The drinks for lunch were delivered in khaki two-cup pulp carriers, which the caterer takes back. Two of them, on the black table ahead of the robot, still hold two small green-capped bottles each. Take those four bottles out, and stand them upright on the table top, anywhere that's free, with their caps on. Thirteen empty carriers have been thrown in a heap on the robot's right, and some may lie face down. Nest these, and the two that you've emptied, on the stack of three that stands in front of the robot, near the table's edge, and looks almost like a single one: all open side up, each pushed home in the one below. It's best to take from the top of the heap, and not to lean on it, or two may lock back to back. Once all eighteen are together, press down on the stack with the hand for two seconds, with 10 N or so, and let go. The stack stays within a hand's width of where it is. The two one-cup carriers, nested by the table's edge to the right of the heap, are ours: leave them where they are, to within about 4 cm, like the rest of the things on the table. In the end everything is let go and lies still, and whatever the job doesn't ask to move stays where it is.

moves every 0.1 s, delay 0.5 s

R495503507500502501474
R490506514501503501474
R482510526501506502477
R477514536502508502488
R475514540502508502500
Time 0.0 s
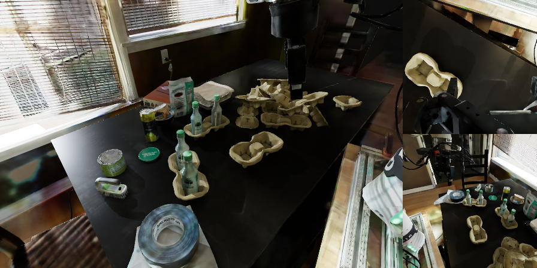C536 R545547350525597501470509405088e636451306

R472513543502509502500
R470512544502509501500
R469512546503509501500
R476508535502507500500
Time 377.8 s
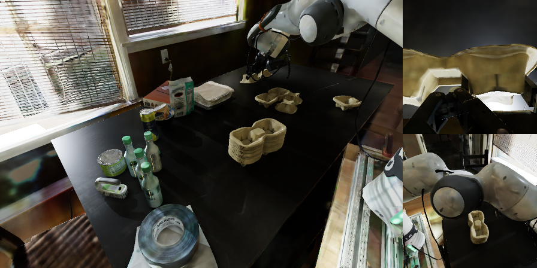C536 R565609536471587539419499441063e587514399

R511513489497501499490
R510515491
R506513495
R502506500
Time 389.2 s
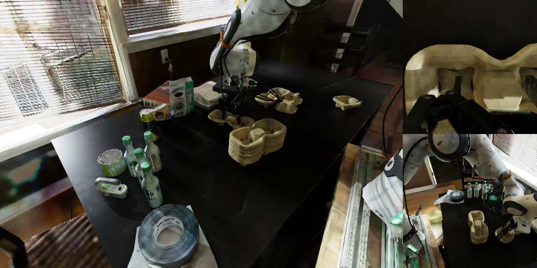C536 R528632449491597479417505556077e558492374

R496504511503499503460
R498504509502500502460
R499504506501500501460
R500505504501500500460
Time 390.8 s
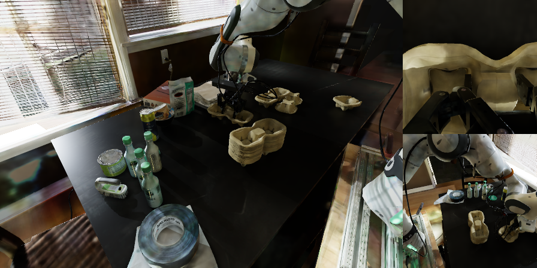C536 R524625456487598485417497555056e559491373

R512488480496501496490
R510487481496501496490
R507486483497501498490
R504487488
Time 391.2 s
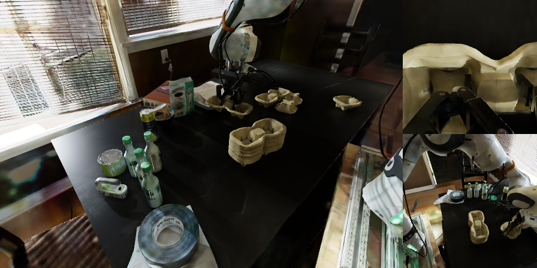C536 R524616457485598485416496555056e561485371

R503491493
R502496497
hold
R500503502
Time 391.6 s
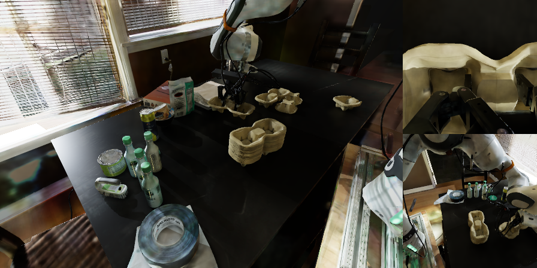C536 R526616454488598483417499555056e562484371

R499504503
R499504504
R499503504
R499503504
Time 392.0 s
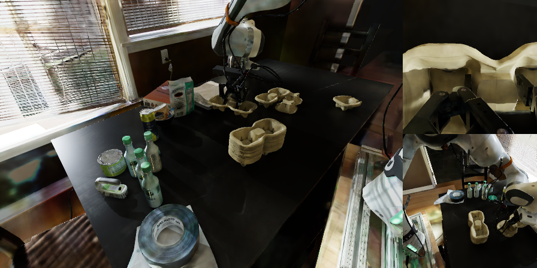C536 R526612451488598482417500556056e563480369

R499503504
R499503504
R499503504
R498502504
R498502504
R498501504
R499500503
hold
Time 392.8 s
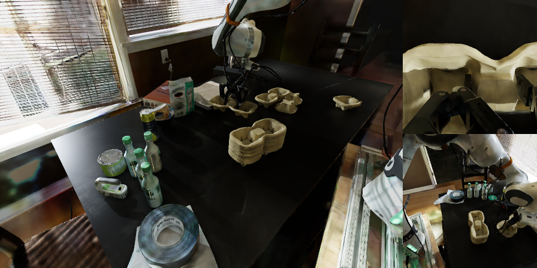C536 R527612451488598482417501556056e563480369

hold
hold
hold
hold
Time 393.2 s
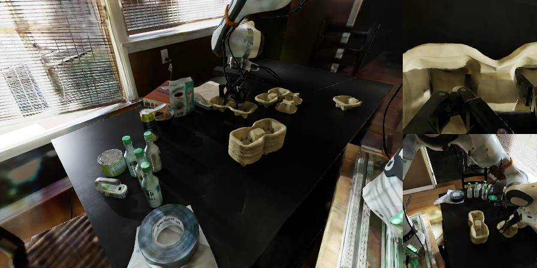C536 R526613452488598482417500556056e563481369

R502491495500495500490
R503482490500491500490
R507470481501483499490
R509458472500478499490
R511453462499474500490
R514452455498473500490
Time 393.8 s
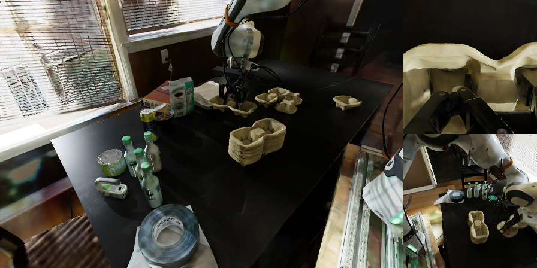C536 R526613452488598482417500556056e563481369

R518456448498472501490
R521460443497472501490
R522468438497473501490
R523474436497474501490
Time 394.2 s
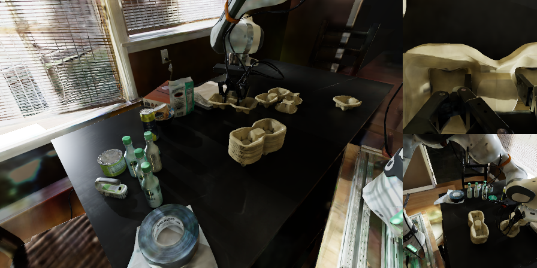C536 R527607451493598483409501542056e564478366

R520481444497480501490
R520487444497480501490
R521491445497478501490
R518494453498481502490
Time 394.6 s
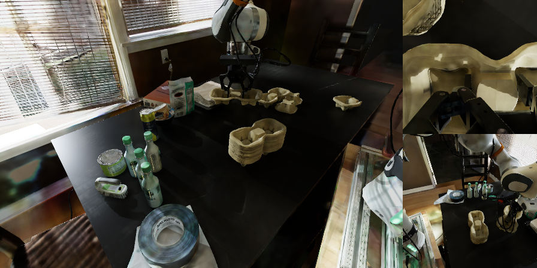C536 R531595440500598482401502512056e570467358

R517495453499480502490
R517496452499477502490
R519497447498477502490
R519498443498478503490
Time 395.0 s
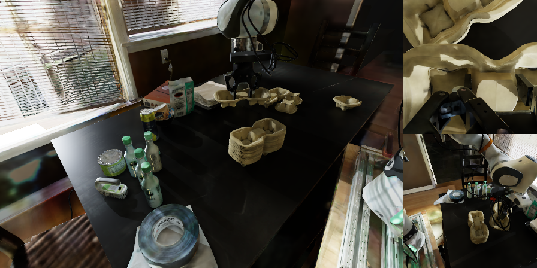C536 R536591427505598479400503491056e576460352

R516498449498483504490
R515504452498483504490
R514510454498482504490
R511521464499486503490
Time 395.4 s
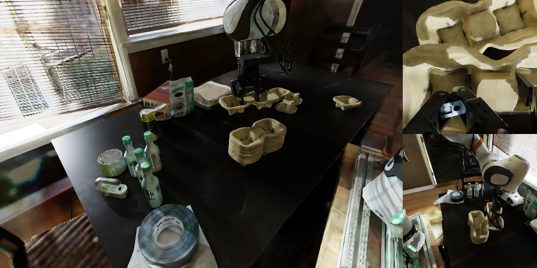C536 R541592416510597478404504471056e581455347

R507530474500491502490
R504531483501495502490
R502531489500497502490
R500528491
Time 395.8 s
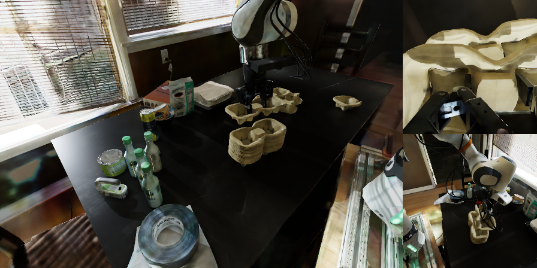C536 R544593406513597477409502458056e586453344

R499526493
R498523494
R498520494
R498517495
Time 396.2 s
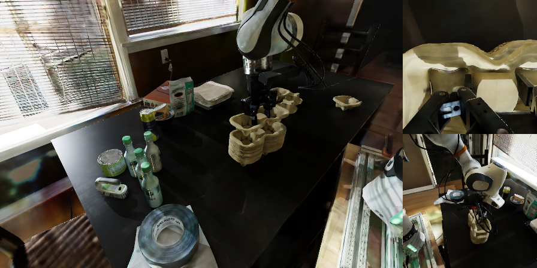C536 R547601399514597478413501450056e584453344

R498511496
R498510497
R497509497
R497511497
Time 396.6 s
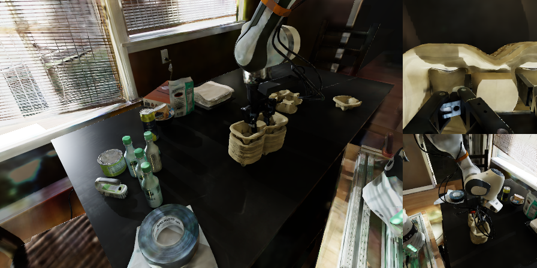C536 R547607399514597478414501449056e580455345

R497511497
R497509497
R498507497
R498505498500500502518
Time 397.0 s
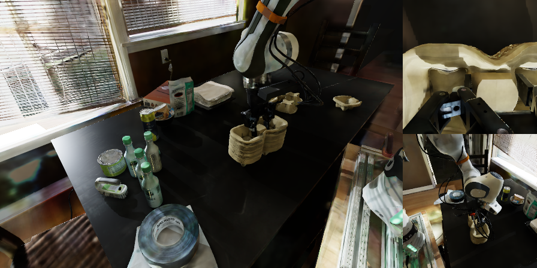C536 R548610398514597478414501449056e577457347

R498505498500500502518
R498505498500500502518
R498505497500500502511
R498503497
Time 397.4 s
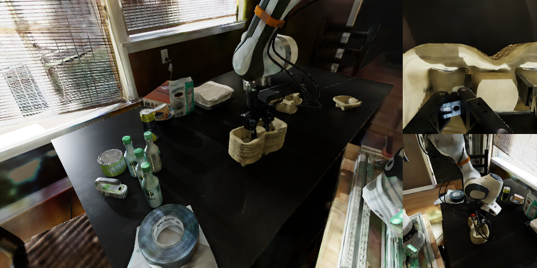C536 R547612398514597478414501449056e576458347

R499502497
R500500498
R501499498
R501499498
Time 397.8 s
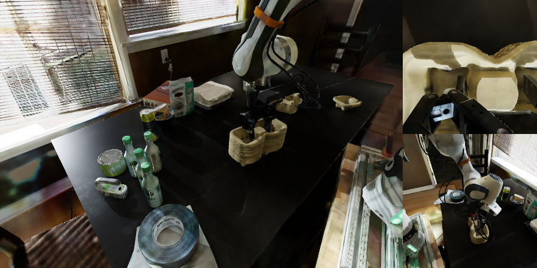C536 R547613398514597478414501449073e576458347

R501499498
R501498498
R500498498
R500498499
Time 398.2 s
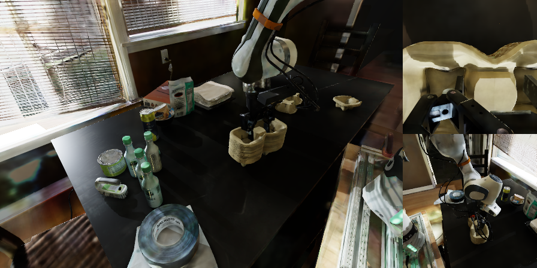C536 R547614398513597478414500449074e575458348

R499498499
R499498499
R499498499
R500498499
R500498499
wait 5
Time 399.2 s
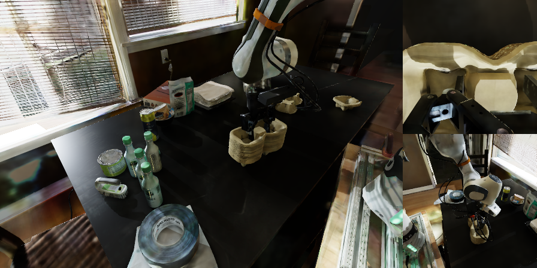C536 R547614398513597478414500449074e575458348

R500490501
R499481502
R500463507
R504449510
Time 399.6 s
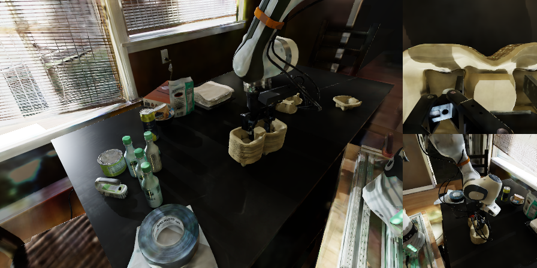C536 R547613397512597478414499449074e576458347

R511442524501499499500
R517440538502499500500
R521451544
R524462545501499498500
R524472545501498498500
R518483533500498496500
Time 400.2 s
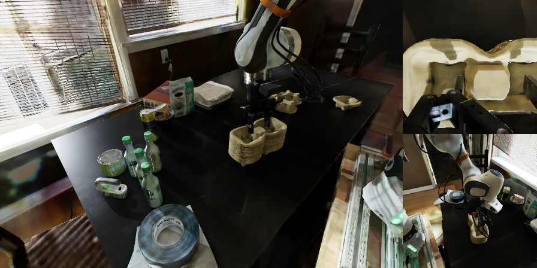C536 R546603401510597479415498448074e583454345

R518488534500497496500
R519490538501497496500
R522490546501497496500
R520494539500497495500
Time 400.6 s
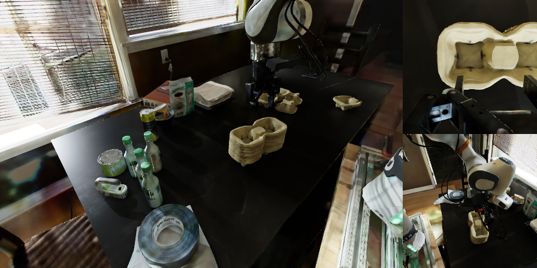C536 R551590413506598482414496449074e592451344

R521496541500497495500
R520499543500497495500
R521500548501497496500
R517501540500498496500
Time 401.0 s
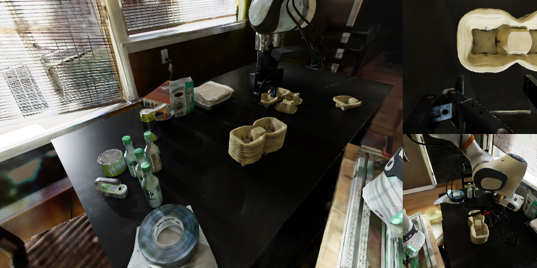C536 R554586421504599484415495448074e593451345

R517502541499498497500
R516503543499498497500
R518503548499498498500
R514504539499498497500
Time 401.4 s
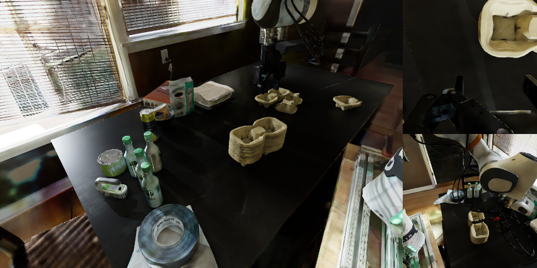C536 R561584433505599487416497446074e592452348

R515505541499498497500
R514505543499498498500
R516505548
R513505539
